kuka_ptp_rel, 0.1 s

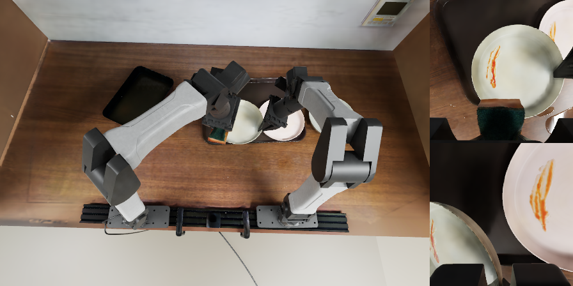R joints -1 102 70 -53 -25 17, 293 -171 83, 8 41 -91, -28 -86 -42, 3. L joints -45 103 94 -63 -4 -27, 257 -22 173, 27 -17 -95, -31 -95 8, 39. Camera -31 1 808, 35 -1 -94, 0 -100 1

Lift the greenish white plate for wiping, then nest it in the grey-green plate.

R: PTP_REL {A1 -0.06, A2 -0.11, A3 0.00, A4 0.02, A5 -0.23, A6 -0.22}
R: GRIP(0.0)
L: GRIP(35.6)
